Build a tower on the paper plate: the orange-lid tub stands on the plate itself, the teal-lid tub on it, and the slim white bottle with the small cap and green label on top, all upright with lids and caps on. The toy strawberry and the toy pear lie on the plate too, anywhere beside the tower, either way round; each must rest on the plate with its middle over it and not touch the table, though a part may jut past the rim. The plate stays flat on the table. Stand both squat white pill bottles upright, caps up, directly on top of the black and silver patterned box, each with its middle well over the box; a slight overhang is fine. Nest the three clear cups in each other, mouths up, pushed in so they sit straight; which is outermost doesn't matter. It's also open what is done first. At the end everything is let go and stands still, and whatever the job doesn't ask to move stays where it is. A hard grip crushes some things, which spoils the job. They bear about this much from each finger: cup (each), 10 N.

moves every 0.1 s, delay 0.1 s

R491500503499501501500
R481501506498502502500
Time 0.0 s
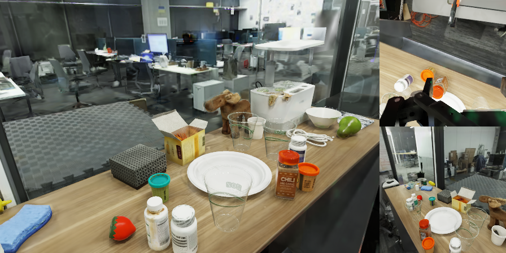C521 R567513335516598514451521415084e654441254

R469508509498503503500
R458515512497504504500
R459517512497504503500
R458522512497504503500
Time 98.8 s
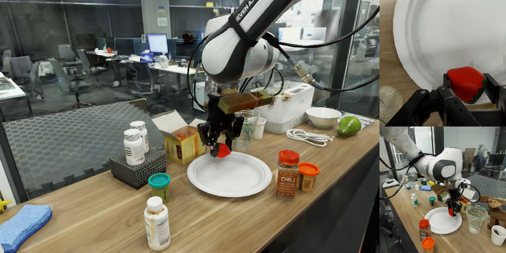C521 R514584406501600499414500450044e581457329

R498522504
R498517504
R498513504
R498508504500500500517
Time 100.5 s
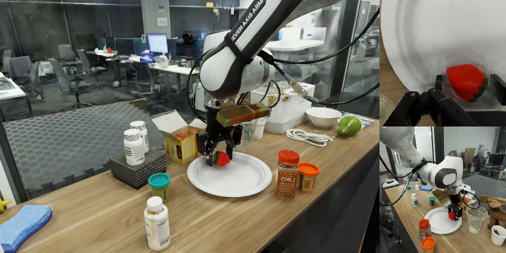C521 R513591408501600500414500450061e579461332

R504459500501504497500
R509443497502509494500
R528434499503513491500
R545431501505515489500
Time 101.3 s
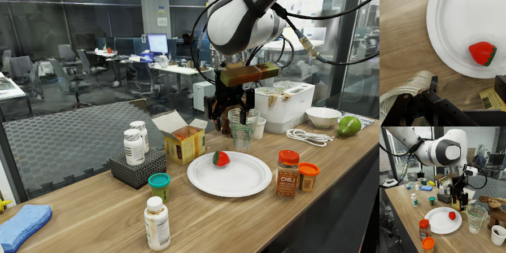C521 R524567414509600505407510464075e585451325

R548486492503509492500
R550486493503510492500
R555485495503511492500
R547486493503509493500
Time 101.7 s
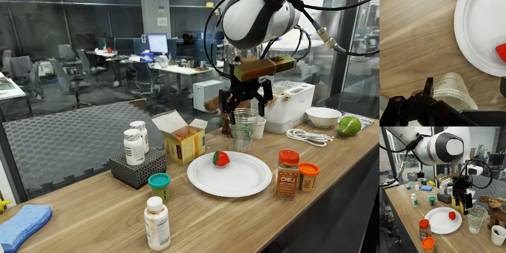C521 R537564417515599506405516474082e589447323

R548487494503509493500
R550488493503510493500
R555489495503511492500
R547490493502509493500
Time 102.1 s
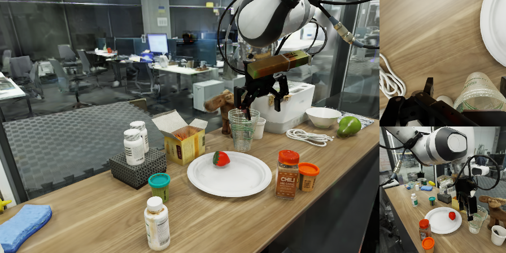C521 R549562419520598508404521482082e592445321

R548491494502509493500
R550492494503510493500
R555493496503511493500
R546493494503509494500
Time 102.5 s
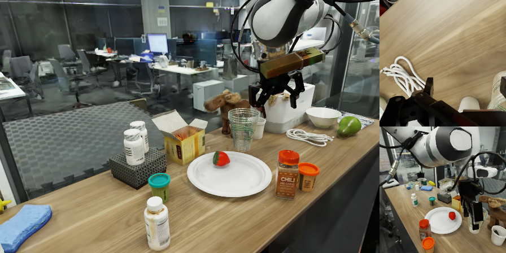C521 R561561421526596508404527490082e595444321

R547494495503509494500
R546496495503509494500
R547497495503510494500
R544497495503509495500
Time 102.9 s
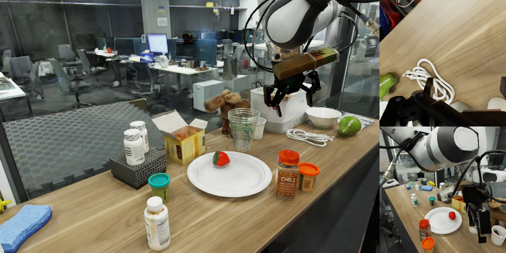C521 R573561423531595508405532498082e597443321

R538498495503508496500
R532498494503506496500
R526498494503505497500
R521498494503504498500
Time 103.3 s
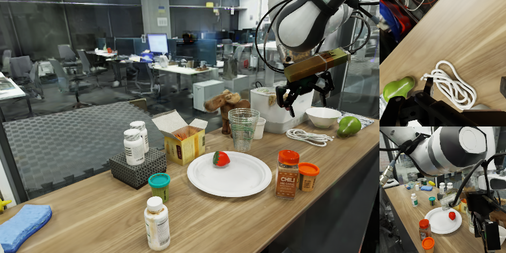C521 R582562425535593507406535503082e598443321

R518497494502503498500
R517497494502503498500
R517497494502503498500
R517498494503503498500
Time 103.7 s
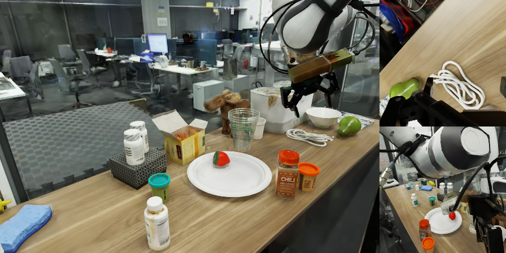C521 R585562425536593507407536505082e598443322

R517498494503503499500
R514498494502502499500
R511497493
R508496493
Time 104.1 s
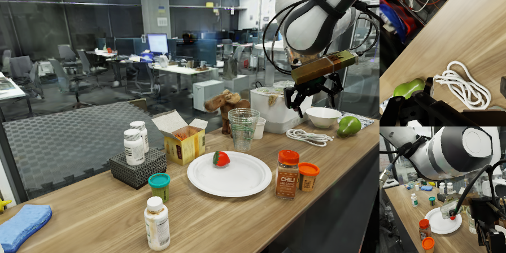C521 R588563425537593507407536506082e599443322

R507496493
R507496493
R506496493
R504496494
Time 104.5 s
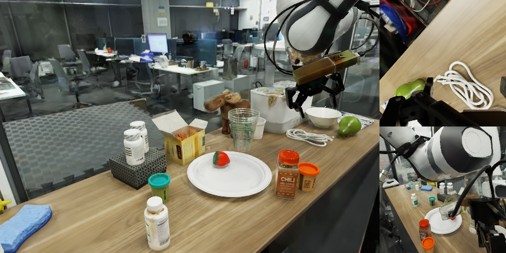C521 R589563425537592508407537507082e600442321

R501497496
R499499498
hold
hold
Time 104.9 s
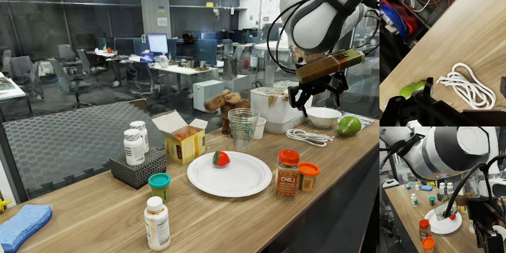C521 R589562423537593508407536508082e601441320

R500501502
R501501502
R501501502
R500501502
R500501502
R499501502
R500501502
R502504503e497503504
R509511507498501500500e493507509
R520520512495503501500e487514517
R532529519493504502500e479523526
